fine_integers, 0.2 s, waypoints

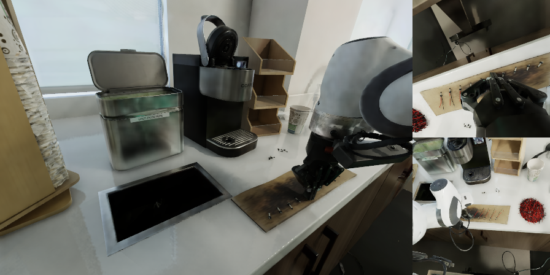R 402 56 19, 0 0 -100, 37 93 0, 5. Camera 262 484 331, 74 -53 -42, -56 -83 4
40199,5622,1899,-5903,-30824,35,454

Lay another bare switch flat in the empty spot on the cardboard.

40197,5636,1899,-5898,-30825,35,2268
